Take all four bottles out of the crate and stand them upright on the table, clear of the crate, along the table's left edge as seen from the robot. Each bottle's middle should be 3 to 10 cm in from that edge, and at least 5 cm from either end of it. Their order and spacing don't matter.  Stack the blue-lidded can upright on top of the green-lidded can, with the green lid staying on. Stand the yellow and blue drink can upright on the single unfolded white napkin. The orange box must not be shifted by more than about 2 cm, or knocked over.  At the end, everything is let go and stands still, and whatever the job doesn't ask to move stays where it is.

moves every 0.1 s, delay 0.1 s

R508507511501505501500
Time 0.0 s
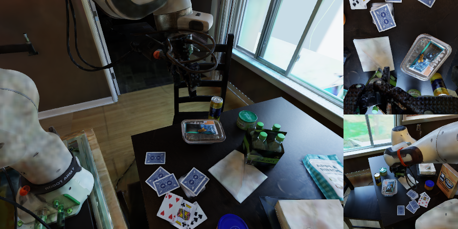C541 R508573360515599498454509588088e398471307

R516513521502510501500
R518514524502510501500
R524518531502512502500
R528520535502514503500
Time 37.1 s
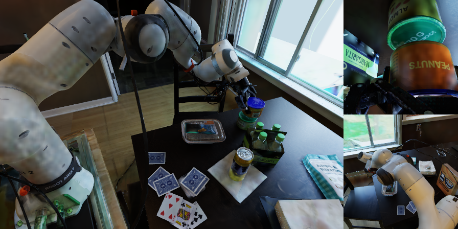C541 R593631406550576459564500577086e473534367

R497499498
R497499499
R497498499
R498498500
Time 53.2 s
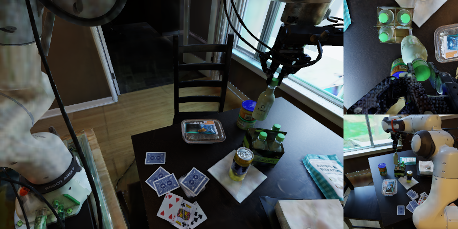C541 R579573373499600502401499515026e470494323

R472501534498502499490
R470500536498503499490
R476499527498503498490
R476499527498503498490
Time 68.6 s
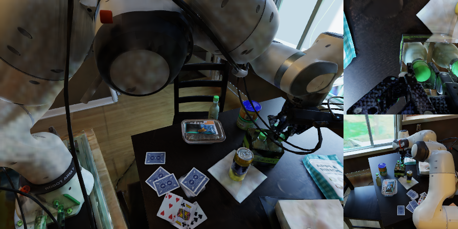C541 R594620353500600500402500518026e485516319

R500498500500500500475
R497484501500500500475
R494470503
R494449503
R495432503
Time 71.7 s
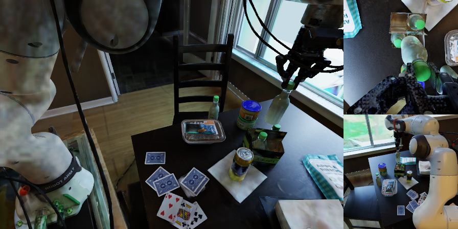C541 R588573367499600502401499516026e477502324

R481499531498502499490
R481499532498503499490
R480500536498503498490
R482500529498503498490
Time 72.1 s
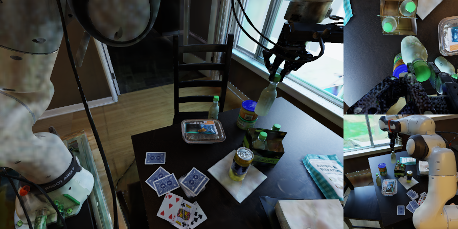C541 R584573379498600502401498516026e475501328

R482500530498503498490
R481500531498503498490
R481500535498503498490
R484500529497502498490
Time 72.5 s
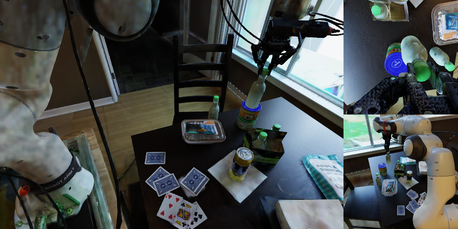C541 R578573390498600502401498516026e474501331

R484504530497502498490
R484509530497502498490
R484513533497503498490
R488513526497503498490
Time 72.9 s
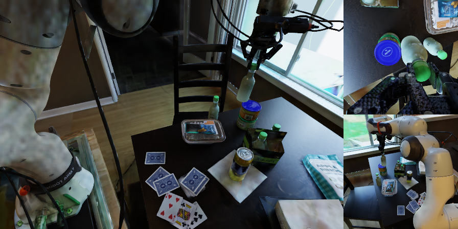C541 R573573402498600502401497516026e473501335

R492523523497503497490
R495533520498502497490
R496542520498502497490
R497538515498502498490
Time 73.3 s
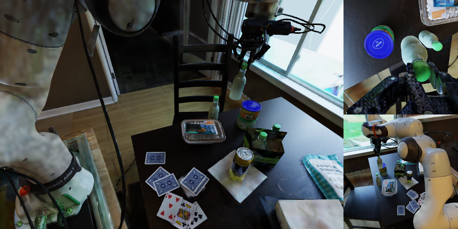C541 R568578410498600502401497516026e473502339

R498540512498502498490
R499542510498502497490
R499547509497502497490
R499540506497502497490
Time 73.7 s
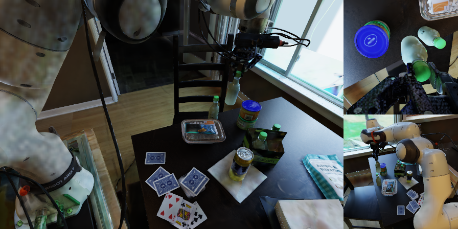C541 R567590415497600502401497516026e475505340

R499542506497502497490
R500544506498502497490
R500544506498502496490
R500541505497502497490e503511511
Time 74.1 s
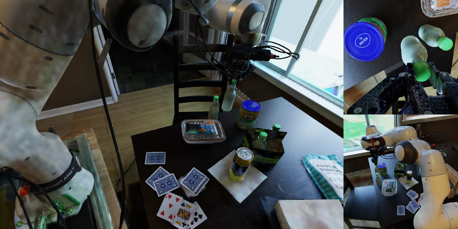C541 R565602418497600502401496517026e476509342

R500536503497502497490
R501530502497502497490
R501524503498502497490
R501520501498502497490
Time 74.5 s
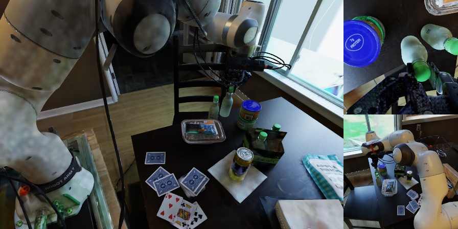C541 R565612420497600501401497517026e478512344

R502517500498502497490
R502516499498502497490
R501515499498502497490
R501515499498501497490
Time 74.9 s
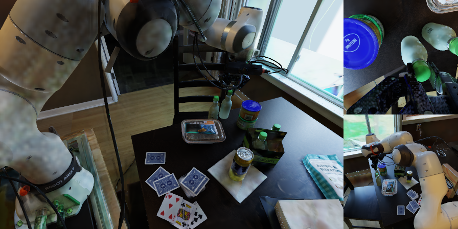C541 R565616420497600502402497517026e478514345

R501515499498501497490
R501513499498501497490
R501510498498501497490
R502508498497501497490
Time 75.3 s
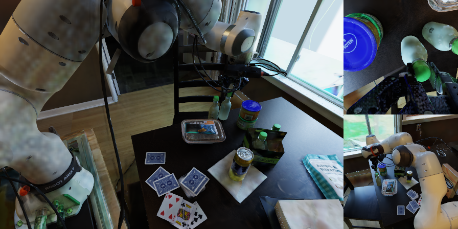C541 R564618421497600502402497517026e479515345

R502506497497501497490
R502505497497501497490
R502505497497501497490
R501504498498501498490
